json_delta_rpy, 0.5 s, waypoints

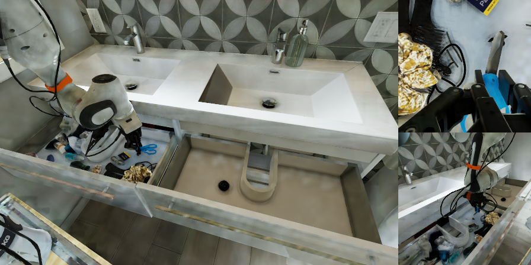R 465 31 -179, 2 0 -100, 91 41 2, 23. Camera 125 -499 450, 60 37 -71, 48 -88 -6

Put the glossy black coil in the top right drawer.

{"arm": {"position": {"x": -17.3, "y": 2.8, "z": 36.0}, "rotation": {"roll": -0.5, "pitch": 1.3, "yaw": 0.4}, "grip": 0.00}}
